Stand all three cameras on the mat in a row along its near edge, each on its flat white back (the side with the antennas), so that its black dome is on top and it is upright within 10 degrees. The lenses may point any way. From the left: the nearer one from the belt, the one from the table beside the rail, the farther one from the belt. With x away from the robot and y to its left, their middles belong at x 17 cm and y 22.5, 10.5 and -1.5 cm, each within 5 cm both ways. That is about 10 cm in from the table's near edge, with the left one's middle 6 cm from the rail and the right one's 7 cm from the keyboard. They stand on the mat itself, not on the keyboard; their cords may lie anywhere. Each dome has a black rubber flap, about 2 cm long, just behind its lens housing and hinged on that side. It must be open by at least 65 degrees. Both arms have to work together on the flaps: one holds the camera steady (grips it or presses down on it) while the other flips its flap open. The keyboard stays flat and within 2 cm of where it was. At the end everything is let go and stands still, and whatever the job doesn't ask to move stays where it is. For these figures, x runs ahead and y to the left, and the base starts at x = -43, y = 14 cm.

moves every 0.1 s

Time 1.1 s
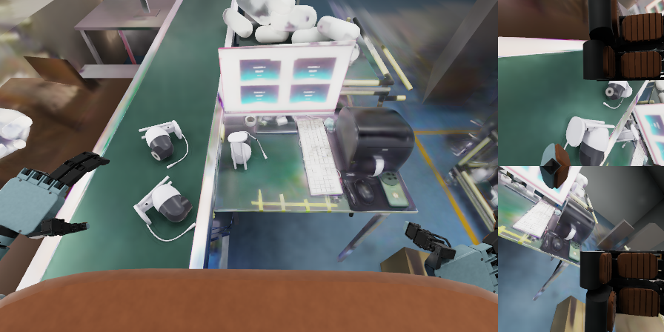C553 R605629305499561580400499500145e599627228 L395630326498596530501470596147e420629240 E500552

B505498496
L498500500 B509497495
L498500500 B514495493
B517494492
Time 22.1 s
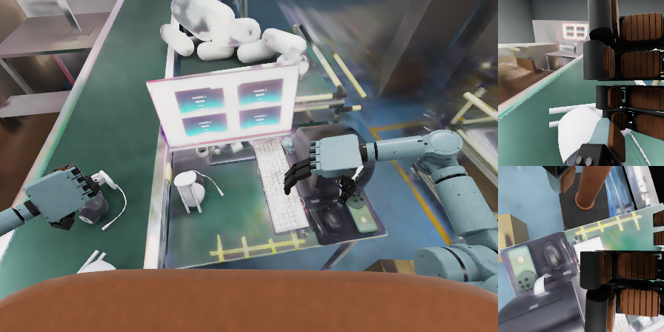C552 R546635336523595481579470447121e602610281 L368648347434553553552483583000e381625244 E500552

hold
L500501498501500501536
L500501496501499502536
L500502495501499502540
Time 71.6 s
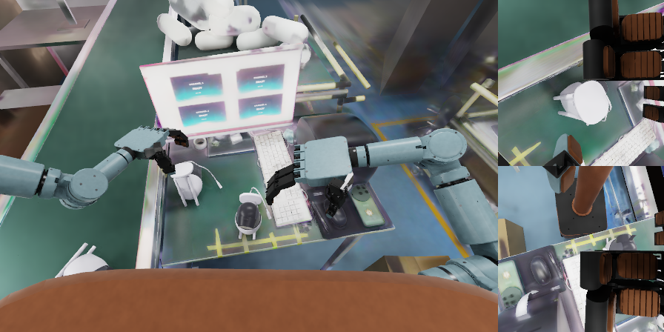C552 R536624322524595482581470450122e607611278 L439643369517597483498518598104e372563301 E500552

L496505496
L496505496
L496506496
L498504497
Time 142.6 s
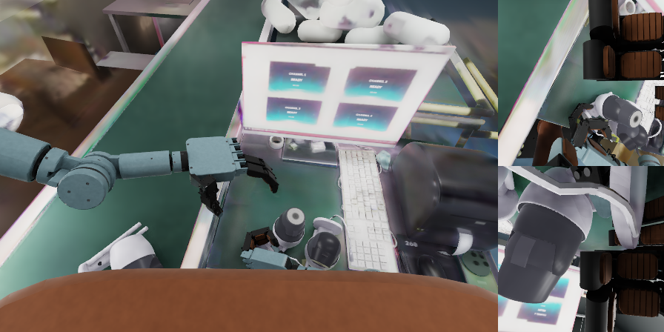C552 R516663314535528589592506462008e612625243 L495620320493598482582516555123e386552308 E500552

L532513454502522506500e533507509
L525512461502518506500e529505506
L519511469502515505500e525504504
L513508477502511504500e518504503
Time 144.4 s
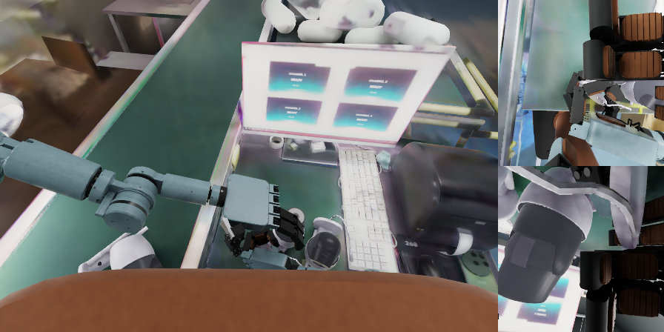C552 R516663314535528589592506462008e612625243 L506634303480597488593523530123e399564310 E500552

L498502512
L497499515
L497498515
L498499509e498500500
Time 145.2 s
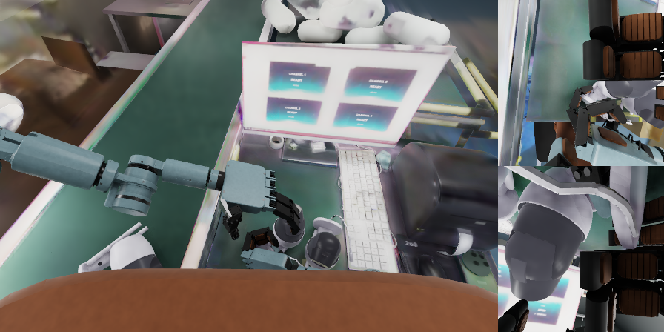C552 R516663314535528589592506462008e612625243 L505633312481597487593522530123e400562311 E500552

L498501512
L499501509e499504500
L499502508e498506500
L498503510
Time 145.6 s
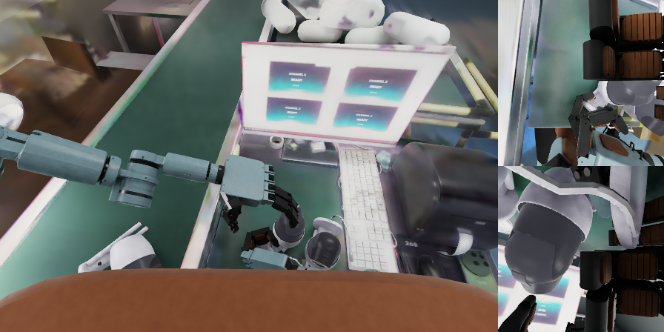C552 R516663314535528589592506462008e612625243 L505633315480597487593523530123e401562311 E500552

L498503510
L499502509
L499502508
L499502508e499505500
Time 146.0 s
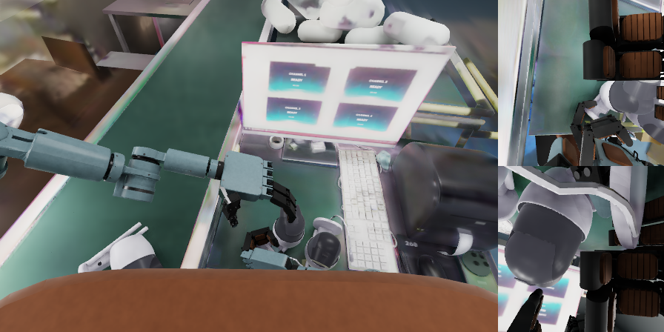C552 R516663314535528589592506462008e612625243 L504634319480597488593522530123e403561311 E500552

L499501505e497507499
L499501505
L499500506
L500499505
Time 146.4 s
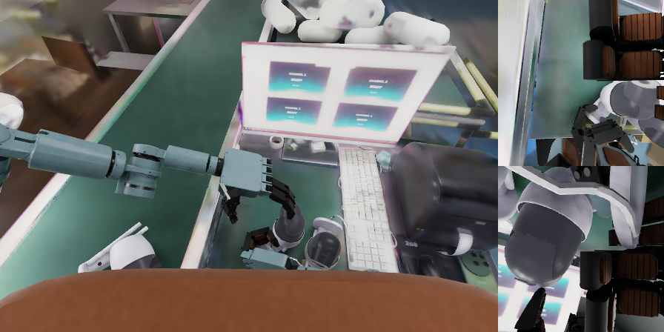C552 R516663314535528589592506462008e612625243 L504634322480597488593522530123e403563311 E500552

L500499505
L499500503
L499492504
L499483505
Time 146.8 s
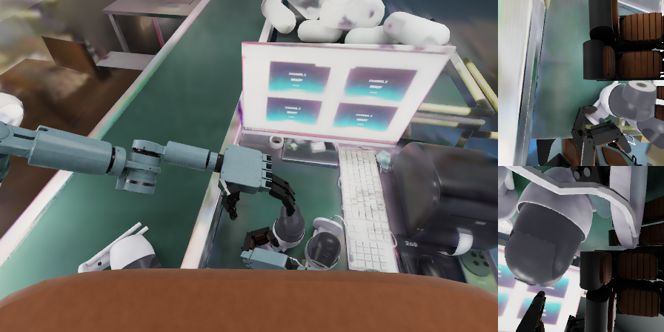C552 R516663314535528589592506462008e612625243 L503631324480597488593523530123e403561311 E500552

L499488504e495495500
L500497501e496502500
hold
hold
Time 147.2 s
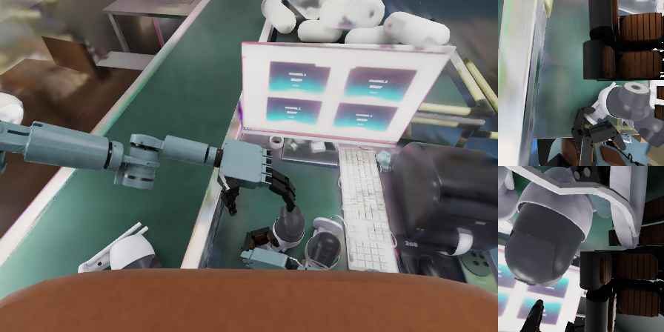C552 R516663314535528589592506462008e612625243 L503629325480597489593522530123e402560311 E500552

hold
L501500499e499500500
L504499496501499499500e498499500
L506498491502498498500e497498500
L507498484500499498500e496498500
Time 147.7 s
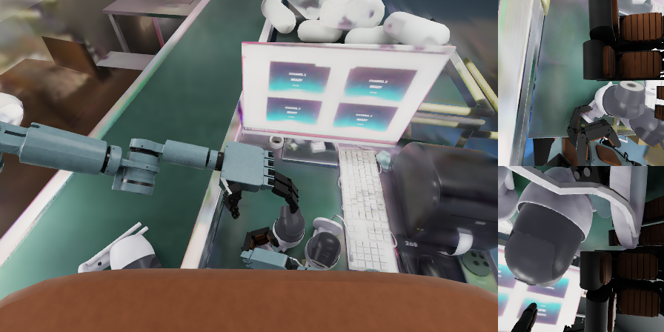C552 R516663314535528589592506462008e612625243 L505629322482598490593520532123e402560311 E500552

L505500479e497498500
L503502475e496497500
L500504472499500501500e496496500
L497505471498501502500e497497500
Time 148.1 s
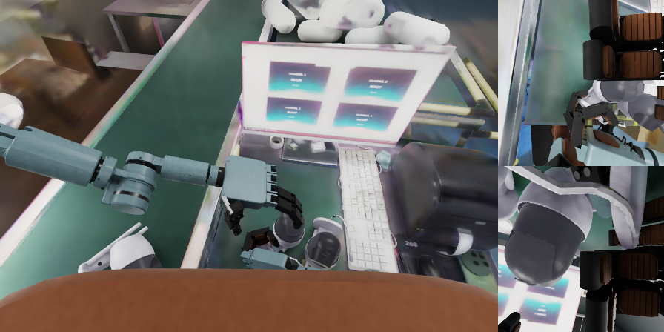C552 R516663314535528589592506462008e612625243 L506630311482598490593520532123e400559311 E500552

L496504475498501503500e498498500
L497502485e499499500
L499500493e500500500
hold
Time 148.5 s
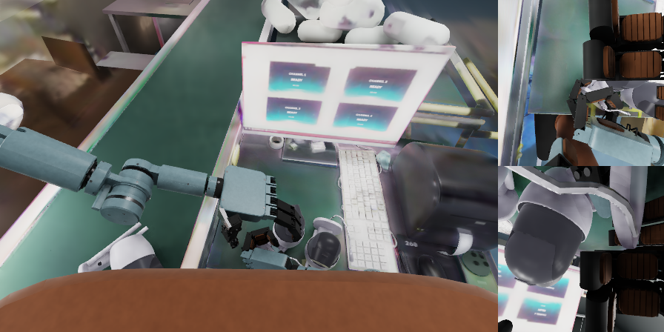C552 R516663314535528589592506462008e612625243 L505631306480597489592523531123e400558311 E500552

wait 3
L500502500
L500503500
L500503500
L500503500e494514499
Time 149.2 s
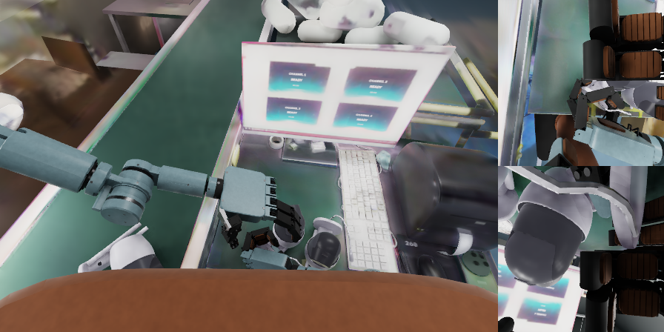C552 R516663314535528589592506462008e612625243 L505632306480597489592523531123e399559311 E500552

L500502500499501500500e493516499
L501502500
L500504502
L500502501
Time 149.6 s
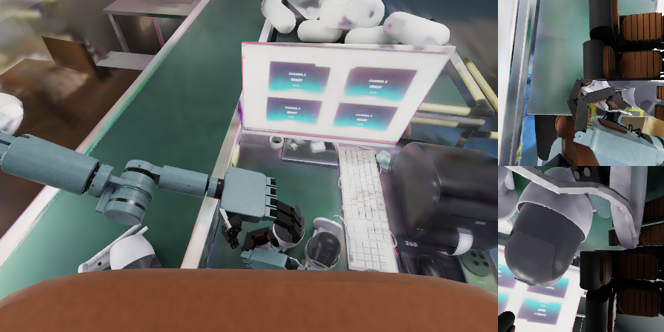C552 R516663314535528589592506462008e612625243 L505632306480597489593523530123e398562311 E500552

L500502500
L500503500
L500503500e497508499
L500503500e497508499
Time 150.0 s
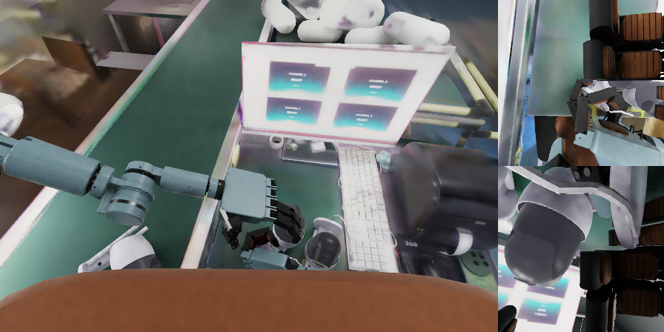C552 R516663314535528589592506462008e612625243 L505633306480597489593523530123e398564310 E500552

L500503500
L500503500
L500502500
hold
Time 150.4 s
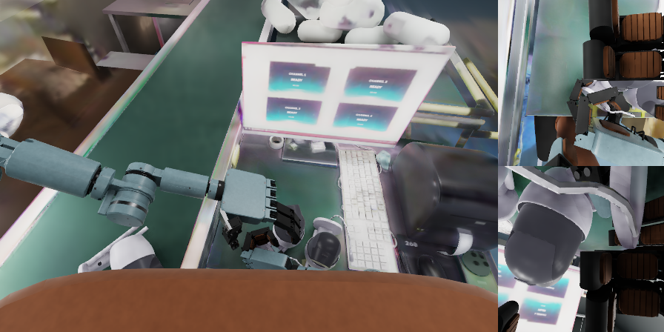C552 R516663314535528589592506462008e612625243 L505634306480597489593523530123e398565310 E500552

L500502500
L500503500
L500503500
L500503500
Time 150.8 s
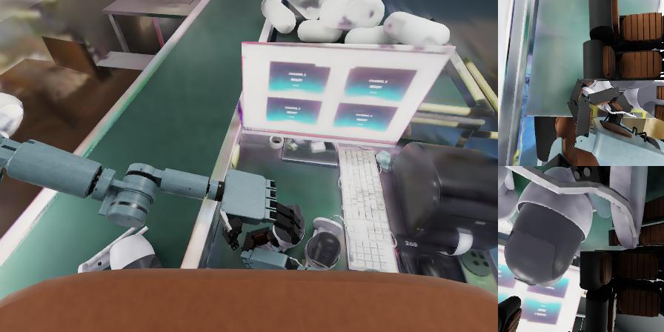C552 R516663314535528589592506462008e612625243 L505635306480597489593523530123e398565310 E500552

L500503501
L500503501
L500503500
L500502500
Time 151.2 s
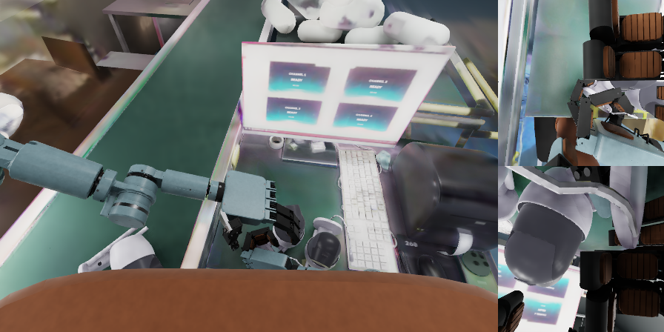C552 R516663314535528589592506462008e612625243 L505636306480597488593523530123e398566310 E500552

L500502500
L500503500
L500503501
L500503501
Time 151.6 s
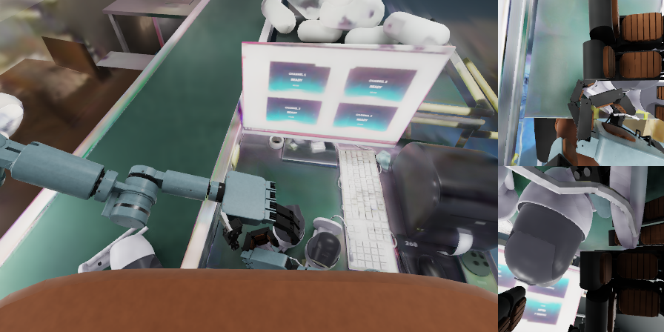C552 R516663314535528589592506462008e612625243 L505636307480597488593523530123e398566310 E500552

L500503501
L500503501
L500502502
L500502502
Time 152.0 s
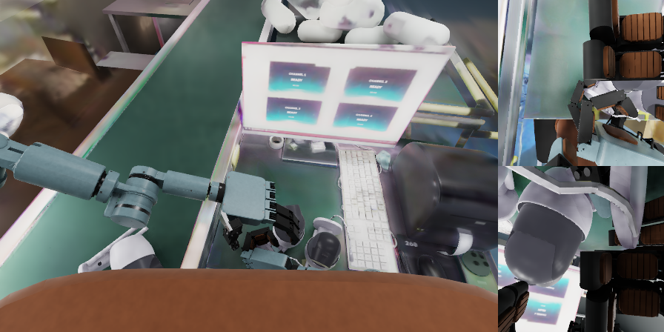C552 R516663314535528589592506462008e612625243 L505638307480597488593523530123e399566310 E500552

L500502501
L500502501
L500502501
L499502501e498505499
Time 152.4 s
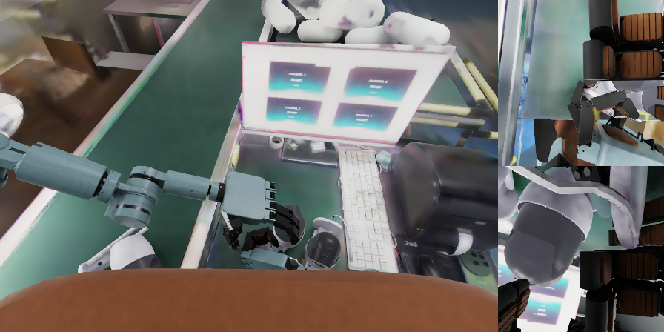C552 R516663314535528589592506462008e612625243 L505638307480597488593523530123e399567310 E500552

L500500500
L500500500
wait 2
L500500501
L500500502
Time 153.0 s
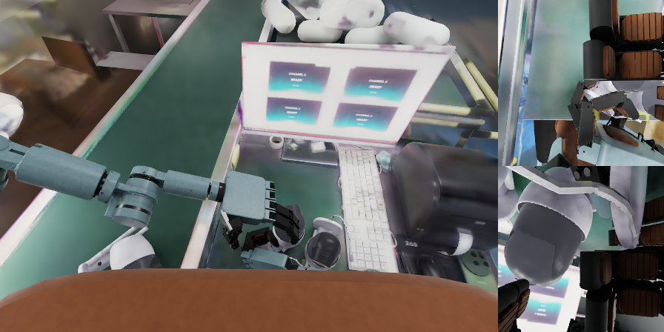C552 R516663314535528589592506462008e612625243 L505638307480597488593523530124e399567310 E500552

L499499502
L499499502
L500499502
L500499502
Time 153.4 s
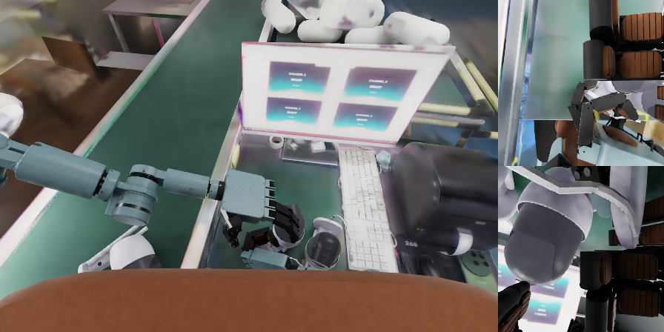C552 R516663314535528589592506462008e612625243 L505637308480597487593523530124e399567310 E500552

L499499503
L499499503
L500499503
L500499502
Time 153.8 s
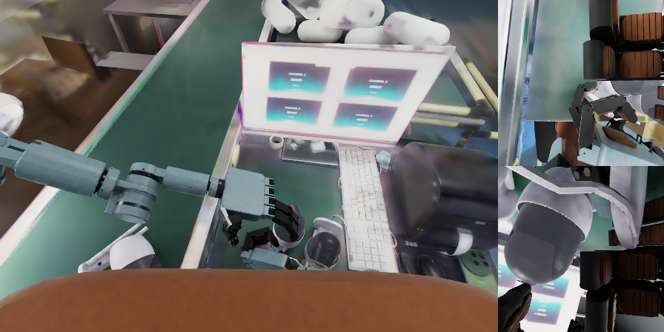C552 R516663314535528589592506462008e612625243 L505637309480597487593523530124e399566310 E500552

L500500502
L499500502e498504499
L499499502e497504499
L500499503
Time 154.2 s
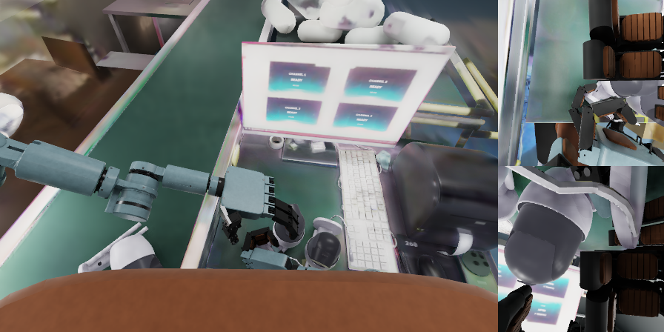C552 R516663314535528589592506462008e612625243 L504636310480597488593523530124e399566310 E500552

L500499503
L499500502
L500500502
L500500503
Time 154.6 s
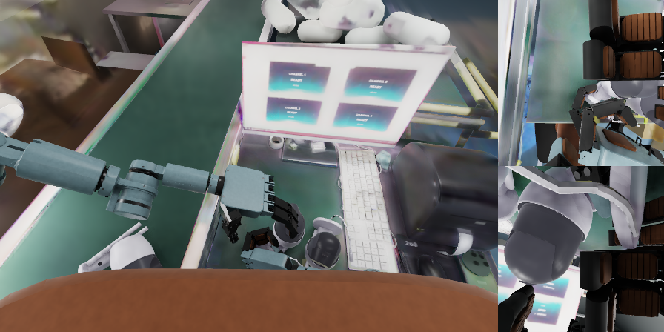C552 R516663314535528589592506462008e612625243 L504636311480597487593523530124e399565310 E500552

L500499503
L499499502
L499500502
L500500503
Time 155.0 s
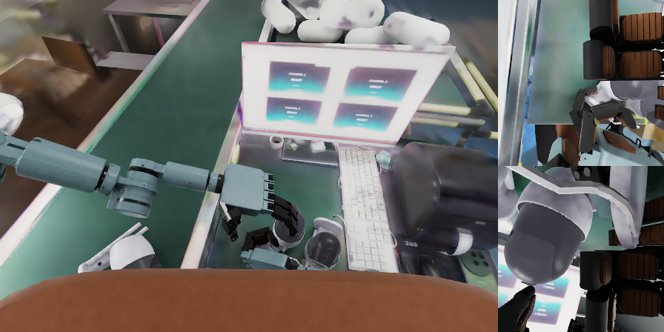C552 R516663314535528589592506462008e612625243 L504636312480597488593523530124e399565310 E500552

L500500503
L500500503e498504499
L499500502e497505499
L499500502
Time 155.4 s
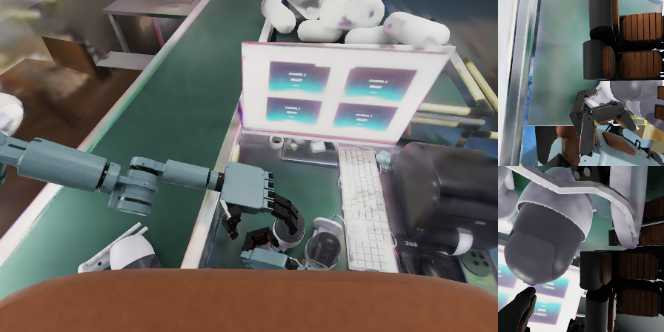C552 R516663314535528589592506462008e612625243 L504636313480597488593523530124e399565310 E500552

L500500503
L500501503
L499501503
L499500502
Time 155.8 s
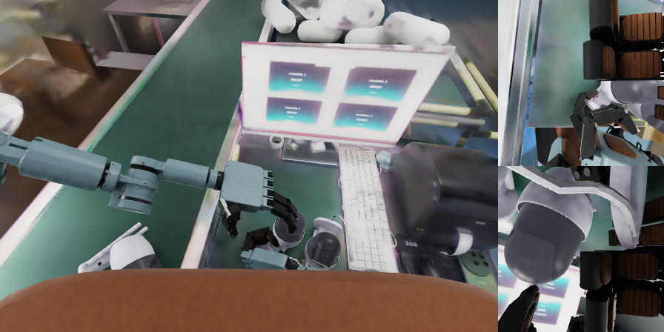C552 R516663314535528589592506462008e612625243 L504636314480597488593523530124e400565310 E500552

L500500502
L500500503
L500500503
L499500503
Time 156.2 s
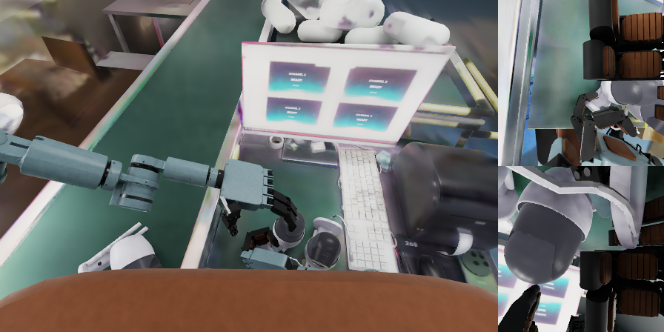C552 R516663314535528589592506462008e612625243 L504636315480597488593523530124e400565310 E500552

L499501502
L500501502e498504499
L500500502
L499500503
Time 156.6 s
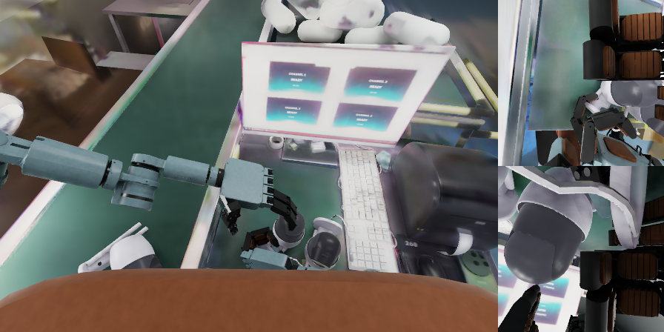C552 R516663314535528589592506462008e612625243 L504636315480597488593523529124e400565310 E500552

L499500503
L500501503
L500500503
L499500502
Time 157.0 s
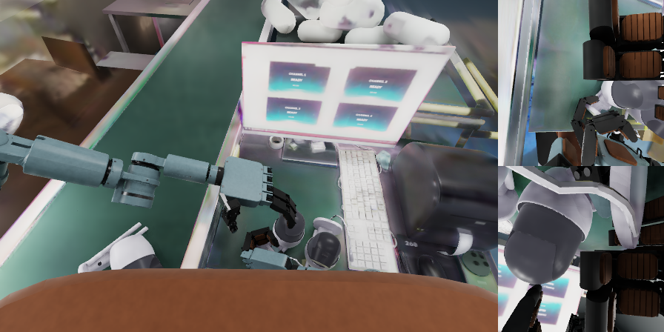C552 R516663314535528589592506462008e612625243 L504636317480597488593523530124e400565310 E500552

L499500502
L500500503
L500499503
L500499502
